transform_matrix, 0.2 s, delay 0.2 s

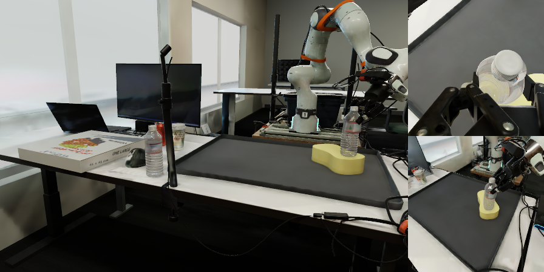R 571 226 209, 44 -55 -71, -78 -62 0, 58. Camera 1816 165 409, -88 -41 -23, -42 91 0
matrix: 0.444 -0.782 0.438 0.571 -0.553 -0.624 -0.552 0.226 0.705 0.003 -0.710 0.209; gripper: 0.058

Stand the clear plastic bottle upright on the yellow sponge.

matrix: 0.442 -0.782 0.440 0.570 -0.555 -0.623 -0.551 0.225 0.705 -0.001 -0.709 0.211; gripper: 0.018
